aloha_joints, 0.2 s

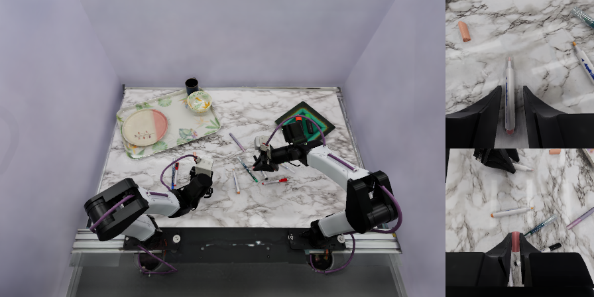R joints 20 84 50 -26 -54 -55, 248 -82 118, -1 86 -51, 100 0 -1, 11. L joints -54 81 15 29 -33 -22, 240 117 24, 83 -23 -51, -26 -96 0, 32. Camera -160 54 966, 50 -1 -87, 0 -100 1
[-0.939, 1.409, 0.260, 0.507, -0.568, -0.377, 0.38, 0.353, 1.465, 0.875, -0.462, -0.939, -0.952, 0.14]

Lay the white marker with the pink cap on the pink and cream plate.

[-0.951, 1.428, 0.234, 0.529, -0.593, -0.397, 0.38, 0.353, 1.465, 0.875, -0.462, -0.938, -0.952, 0.00]
